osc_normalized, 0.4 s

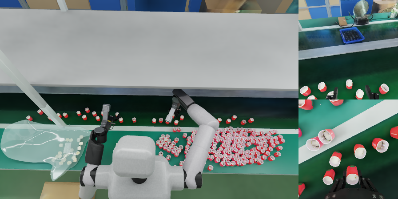R 526 -223 58, 0 0 -100, 47 88 0, 26. L 471 226 151, 83 -10 -55, -14 -99 -2, 70. Camera -153 -34 1297, 55 0 -83, 2 -100 1

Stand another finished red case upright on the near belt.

[0.032, 0.001, -0.112, 0.000, 0.000, 0.000, 0.51, 0.000, 0.000, 0.000, 0.000, 0.000, 0.000, -1.00]
